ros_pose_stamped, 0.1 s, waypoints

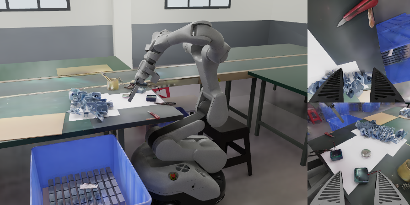R 261 -405 144, 50 50 -70, 71 -71 0, 96. L 498 48 121, 46 -15 -87, 34 94 2, 84. Camera 921 1627 682, -32 -88 -34, -94 34 0
right_pose: {position: {x: 0.2609, y: -0.4053, z: 0.1438}, orientation: {x: -0.852, y: -0.353, z: -0.356, w: 0.147}}
right_gripper: {position: 0.0964}
left_pose: {position: {x: 0.4975, y: 0.0484, z: 0.1208}, orientation: {x: 0.170, y: 0.953, z: -0.033, w: 0.248}}
left_gripper: {position: 0.0841}

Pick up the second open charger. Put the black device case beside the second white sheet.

right_pose: {position: {x: 0.2613, y: -0.4049, z: 0.1447}, orientation: {x: -0.853, y: -0.353, z: -0.355, w: 0.148}}
right_gripper: {position: 0.0975}
left_pose: {position: {x: 0.4303, y: -0.0126, z: 0.1184}, orientation: {x: 0.185, y: 0.958, z: -0.031, w: 0.216}}
left_gripper: {position: 0.0905}
